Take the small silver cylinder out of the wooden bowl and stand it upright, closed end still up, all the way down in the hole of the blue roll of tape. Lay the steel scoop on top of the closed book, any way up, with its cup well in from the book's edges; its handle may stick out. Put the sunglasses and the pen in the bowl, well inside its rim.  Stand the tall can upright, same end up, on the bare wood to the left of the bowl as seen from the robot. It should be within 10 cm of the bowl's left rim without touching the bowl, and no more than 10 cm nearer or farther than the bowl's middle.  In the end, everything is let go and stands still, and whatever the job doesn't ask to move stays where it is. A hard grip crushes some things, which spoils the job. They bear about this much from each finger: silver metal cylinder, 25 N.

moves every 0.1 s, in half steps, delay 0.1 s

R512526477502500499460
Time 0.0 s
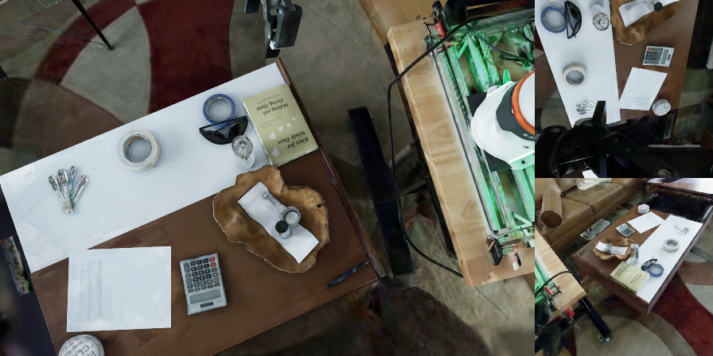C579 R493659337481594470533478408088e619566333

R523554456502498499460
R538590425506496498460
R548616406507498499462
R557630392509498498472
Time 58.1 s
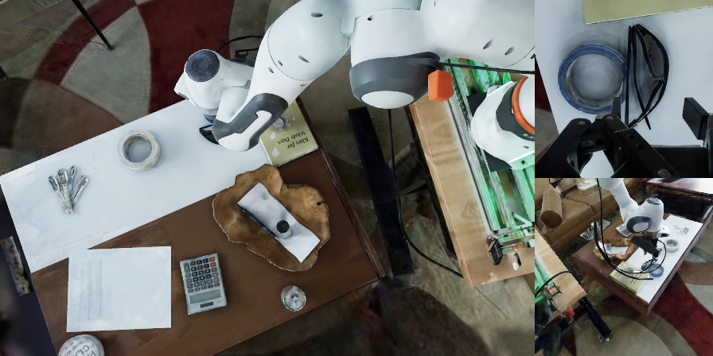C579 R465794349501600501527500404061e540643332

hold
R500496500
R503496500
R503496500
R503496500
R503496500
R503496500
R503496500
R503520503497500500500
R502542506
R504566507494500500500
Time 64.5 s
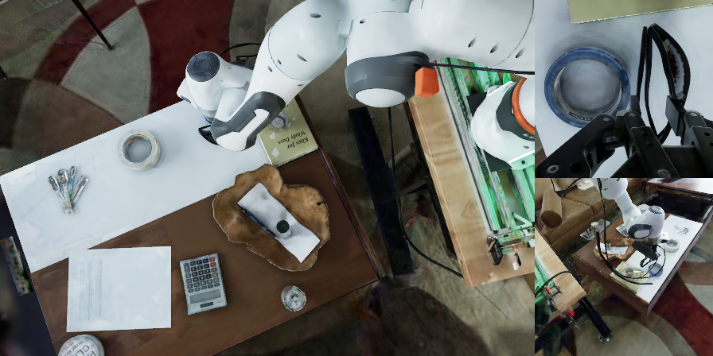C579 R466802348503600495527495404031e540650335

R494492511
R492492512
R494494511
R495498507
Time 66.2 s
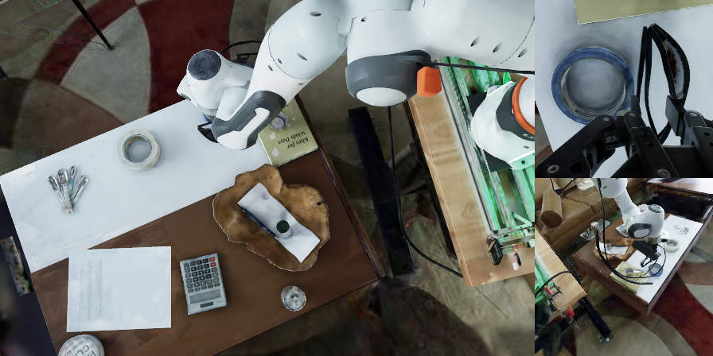C579 R466800348501600497525497403030e540648334

R573436392502548509490
R599438364502562509490
R613444349504572510490
R620454348505578512490
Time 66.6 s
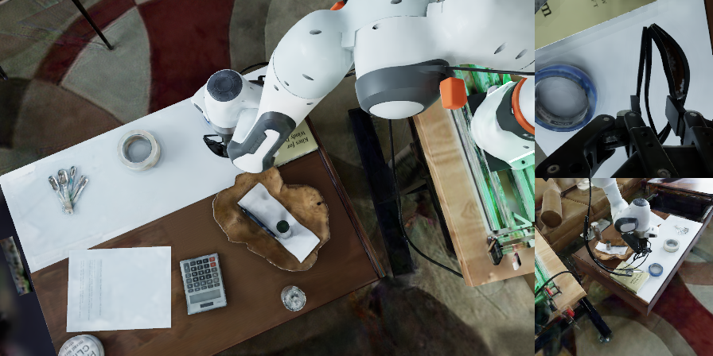C579 R472795333494600498500498400030e540638324

R620462351505582512490
R609480366505574512490
R598496378504566510490
R575520403502552509490
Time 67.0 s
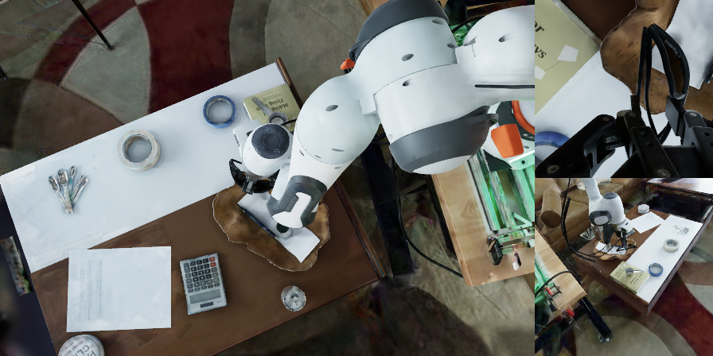C579 R489791310487599504461499408030e544631304

R556542422501540507490
R532558451498526504490
R513572473498514501490
R499570487497508500490
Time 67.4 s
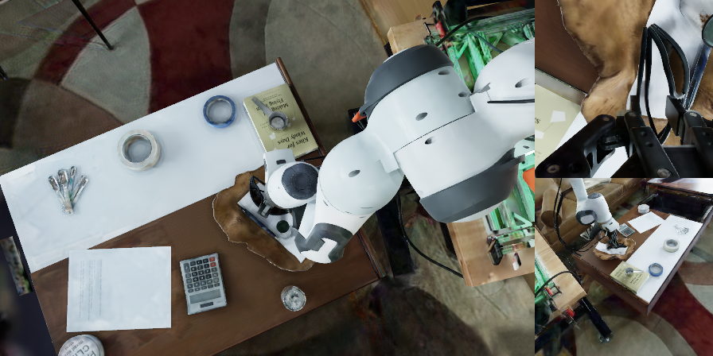C579 R500794299485598509444499417030e548632291

R486564491
R481552487
R481544487
R483534486494500502528
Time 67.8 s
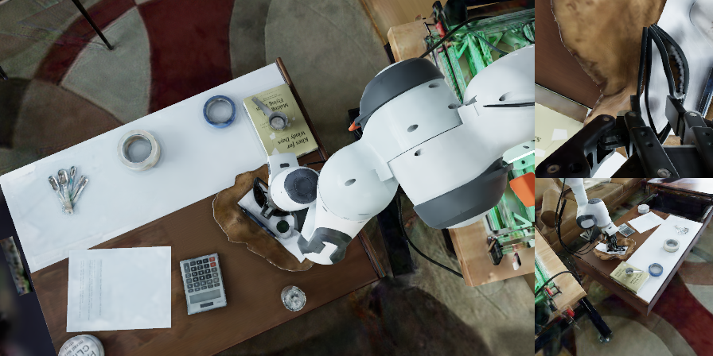C579 R501800299486598510442500418030e547638290

R484528488496500501528
R485526486496500501528
R487524482496500501521
R488524484496500501511
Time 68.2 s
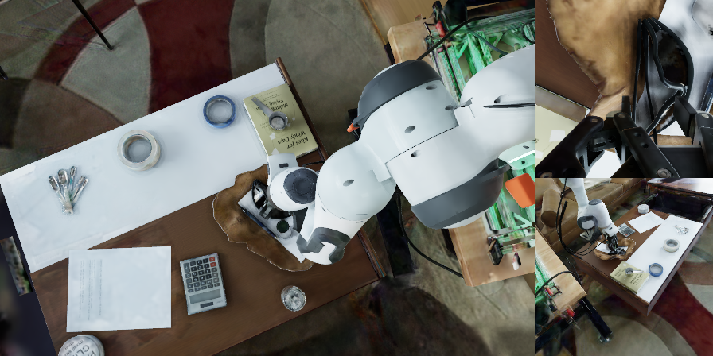C579 R500801299485598510442499418050e547639290

R490524485
R493522485
R494518490
R496510495
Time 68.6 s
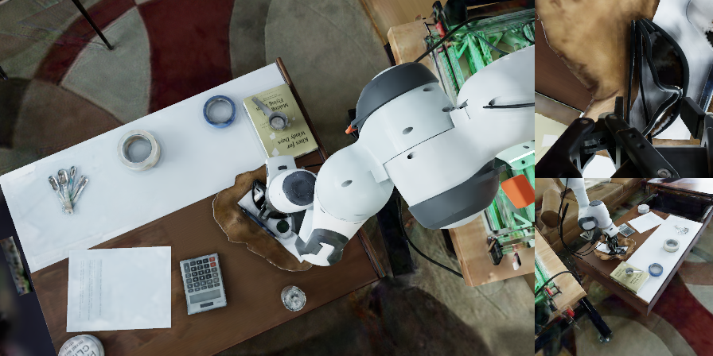C579 R499803298485598509442498419057e547641290

R496504498
R498498501
R500494500
R503494500
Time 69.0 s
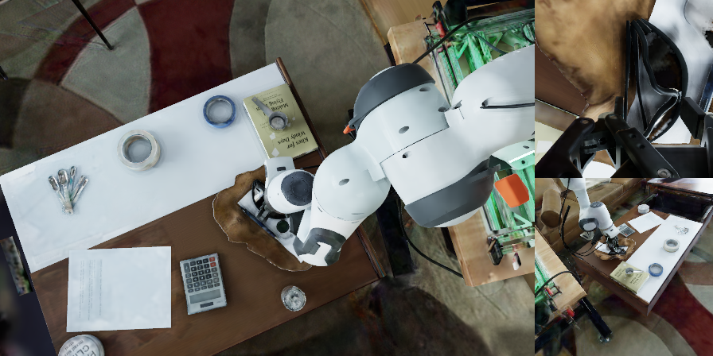C579 R498805297484598508441497419057e547643291

R503494500
R503494500
R503494500
R503494500
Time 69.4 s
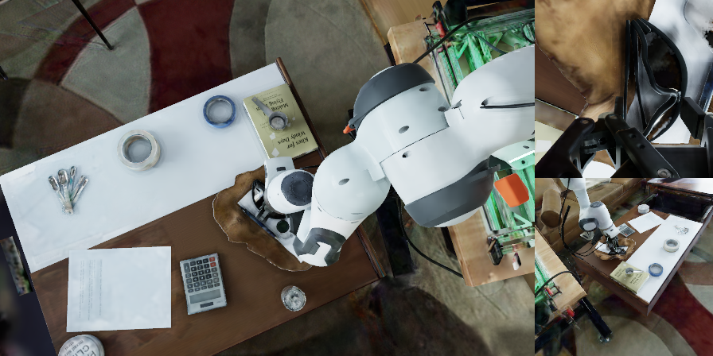C579 R498805297484598508442497419057e547643291

R503494500
R503494500
R503494500
R503494500
R503494500
R504496502
R504496502
R504498502
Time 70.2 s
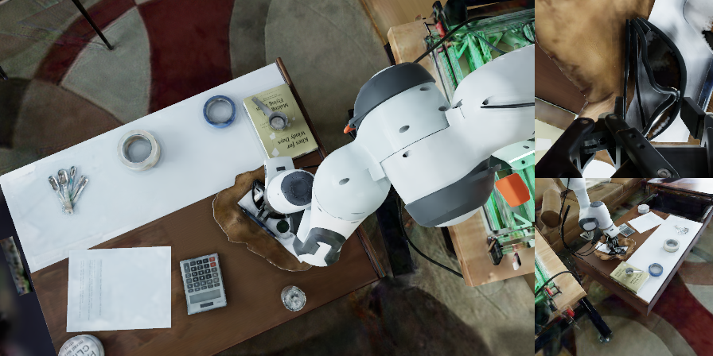C579 R498804297484598508442497418057e547643291

hold
hold
hold
hold
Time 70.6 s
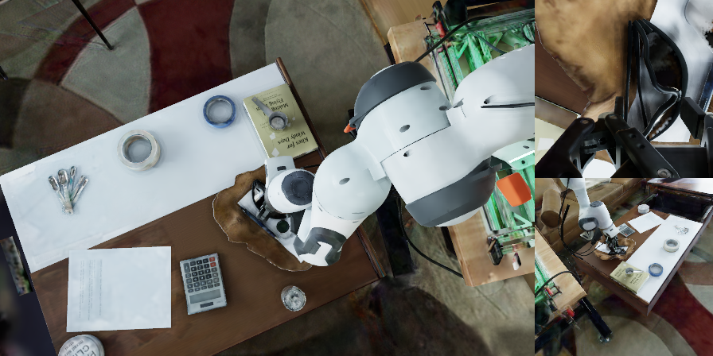C579 R499804297485598508442498418057e547641291

hold
R500474497
R500446497
R510414472496508493500
R523392448490514485500
R541406416487520476500
R554426397485526473500
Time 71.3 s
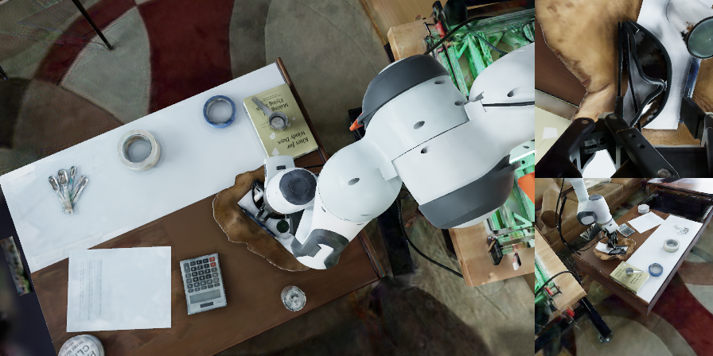C579 R499795294487599506440497420057e549633289

R553454409490524477500
R548476424494520481500
R532494461498514489500
R516502488501510492500
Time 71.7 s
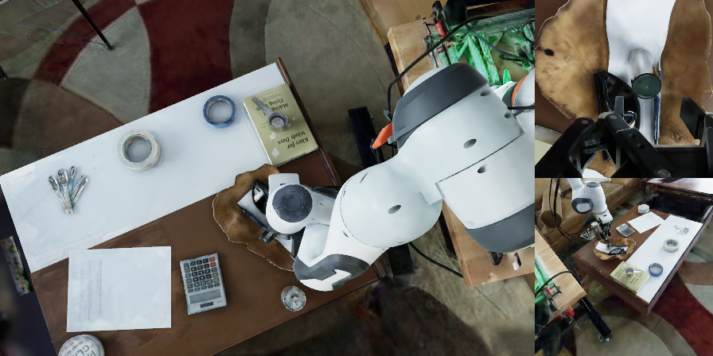C579 R506787279498600500433498426057e556623282

R505504503500508494500
R499502508502508496500
R497502505500508497500
R498502501500506497500
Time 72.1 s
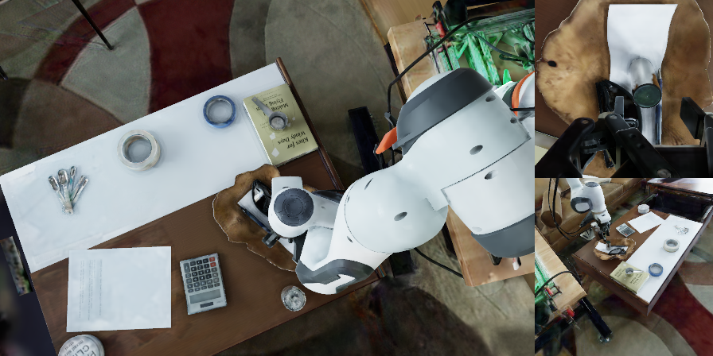C579 R507787278499600500432499427057e557623280

hold
R497500497
R496500495
R495500494
